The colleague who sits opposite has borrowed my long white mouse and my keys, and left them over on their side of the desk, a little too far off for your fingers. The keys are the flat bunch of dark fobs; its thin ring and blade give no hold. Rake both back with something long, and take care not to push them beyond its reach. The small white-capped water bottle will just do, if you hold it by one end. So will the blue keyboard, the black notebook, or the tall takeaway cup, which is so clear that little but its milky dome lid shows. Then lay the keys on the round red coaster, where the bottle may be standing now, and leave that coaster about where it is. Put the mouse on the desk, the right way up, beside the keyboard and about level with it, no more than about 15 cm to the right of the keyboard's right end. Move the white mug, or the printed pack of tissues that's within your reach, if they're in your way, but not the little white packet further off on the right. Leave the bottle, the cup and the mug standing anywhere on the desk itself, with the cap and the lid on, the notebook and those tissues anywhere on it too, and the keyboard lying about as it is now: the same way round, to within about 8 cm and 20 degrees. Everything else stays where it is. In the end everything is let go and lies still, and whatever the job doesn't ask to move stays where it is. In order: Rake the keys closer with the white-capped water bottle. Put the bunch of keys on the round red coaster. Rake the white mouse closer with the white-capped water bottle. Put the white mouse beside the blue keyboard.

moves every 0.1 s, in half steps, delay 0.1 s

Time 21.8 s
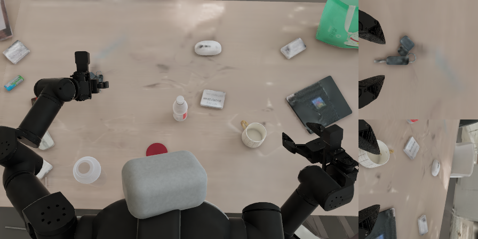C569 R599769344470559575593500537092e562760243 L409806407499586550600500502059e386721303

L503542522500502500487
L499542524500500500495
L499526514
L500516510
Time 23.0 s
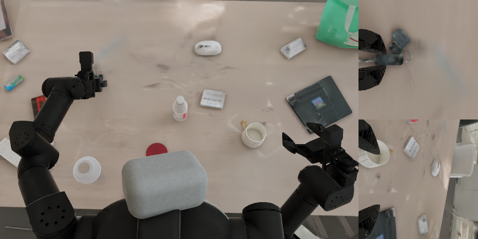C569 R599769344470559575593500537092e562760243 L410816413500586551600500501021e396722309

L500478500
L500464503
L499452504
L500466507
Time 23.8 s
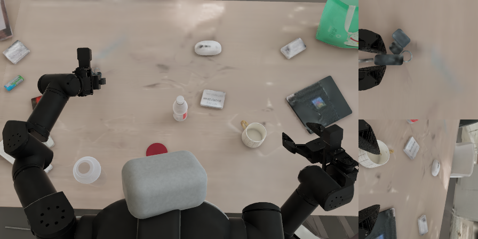C569 R599769344470559575593500537092e562760243 L409809412499586550600500501021e392720308

hold
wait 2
L504498501500502500490e500500500
L517496500503510502490e497500498
L537494498506522505490e490500493
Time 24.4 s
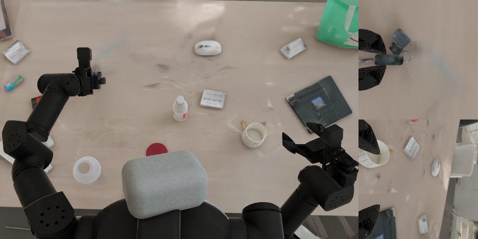C569 R599769344470559575593500537092e562760243 L410809413500586551600500500021e392720307

L556494489506536505490e486500489
L570496477506546505490e481500486
L586498462508552506490e474500481
L600504440505558506490e471498478
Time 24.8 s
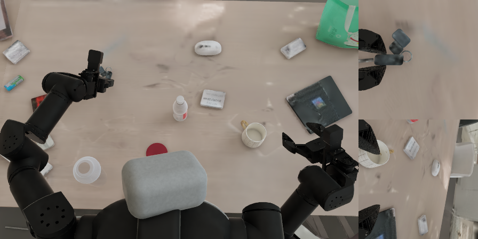C569 R599769344470559575593500537092e562760243 L422806411512583554596504473021e389720305

L610510413502564507490e472498477
L611512391501568506490e469498474
L611516365496570505490e469496472
L602516347495570504490e469496472
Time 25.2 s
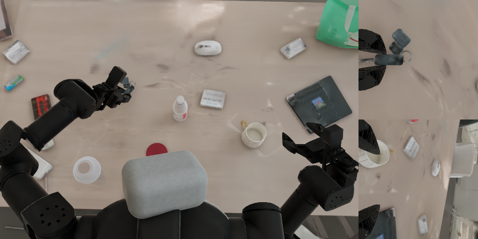C569 R599769344470559575593500537092e562760243 L445807393533583546573509432021e383719301

L593514332493568502490e469494472
L577512323490564503490e473494472
L565508324490560503490e475494474
L550502333492552501490e478494476
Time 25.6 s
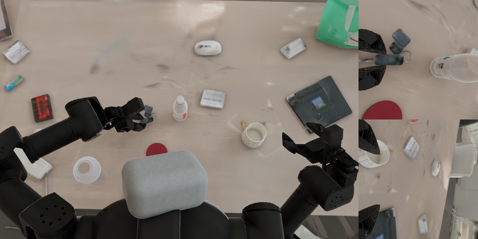C569 R599769344470559575593500537092e562760243 L463809359547585522532507406021e377718295

L537498350490544500490e481494478
L526494375492536501490e485496484
L517494408494528501490e490498487
L509496444496516499490e493498492
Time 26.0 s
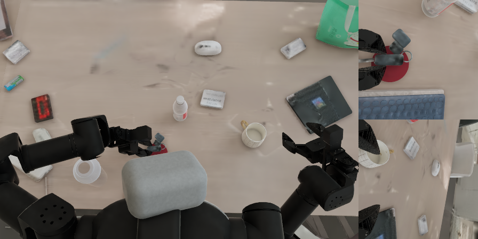C569 R599769344470559575593500537092e562760243 L471808332550586503503501400021e373717291

L502500477e496500495
L500502493
hold
hold
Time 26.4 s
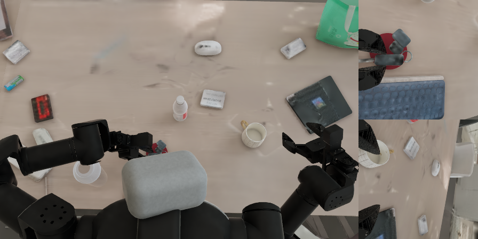C569 R599769344470559575593500537092e562760243 L471808327551586499498500400021e373717290

hold
L500520500
L499538502
L497538498
L498528496
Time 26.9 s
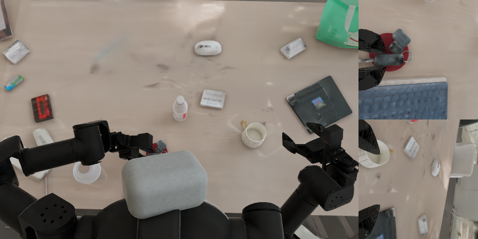C569 R599769344470559575593500537092e562760243 L471812327551586499498500400021e373718290

L501518498
L501512498
L501506498500500500520
L501504498500500500520
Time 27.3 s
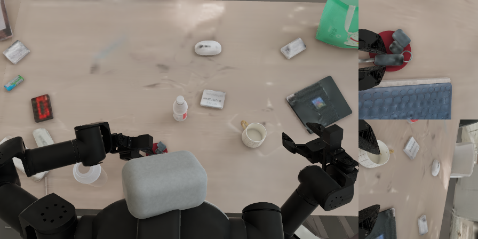C569 R599769344470559575593500537092e562760243 L471815327551586499498500400021e374720290

L500504497500500500517
L500502497500500500508
hold
hold
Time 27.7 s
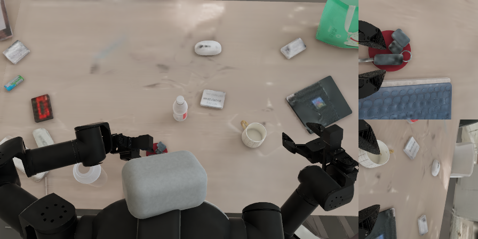C569 R599769344470559575593500537092e562760243 L471815327551586499498500400039e374720290

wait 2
L500482500
L500462500
L488430506500502500540
L471412508503502500540
